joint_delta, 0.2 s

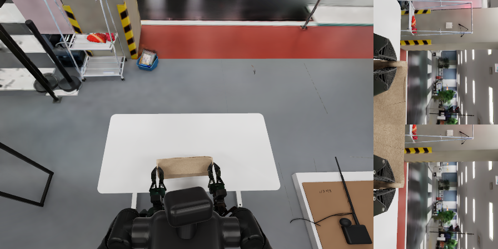R joints 38 -33 22 -129 -7 -13 -32, 363 -167 199, 100 8 -1, 8 -100 0, 9. L joints 34 35 -33 -130 1 -10 51, 339 154 202, 100 7 0, 7 -100 0, 9. Camera -29 19 1353, 50 -3 -87, -1 -100 3

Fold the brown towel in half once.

R499501498498500497500491 L499499501498501497500491
